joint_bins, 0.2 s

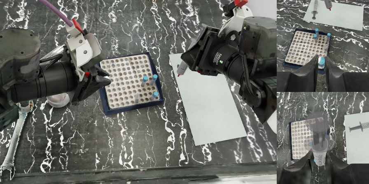R joints 13 73 56 -17 -9 18, 357 -182 208, 76 34 -55, 18 -93 -33, 21. L joints -37 69 46 5 26 9, 265 20 229, 42 -86 -28, -90 -44 -1, 14. Camera 23 15 703, 41 -13 -90, 1 -99 14

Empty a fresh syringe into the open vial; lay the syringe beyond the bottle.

154 108 91 186 140 110 0 128 128 128 128 128 128 0
